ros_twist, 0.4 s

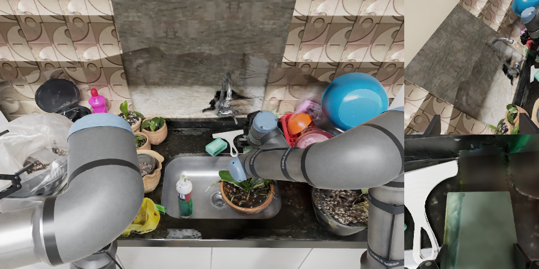R 648 -168 54, 43 -4 -90, -9 -100 0, 73. L 263 460 482, 82 -55 -11, -39 -42 -82, 87. Camera -155 46 957, 70 0 -72, 1 -100 0

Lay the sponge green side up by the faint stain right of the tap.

right_twist: {linear: {x: 0.000, y: 0.001, z: 0.002}, angular: {x: 0.01, y: 0.01, z: -0.01}}
right_gripper: {position: 0.033}
left_twist: {linear: {x: 0.000, y: 0.000, z: 0.000}, angular: {x: 0.00, y: 0.00, z: 0.00}}
left_gripper: {position: 0.088}
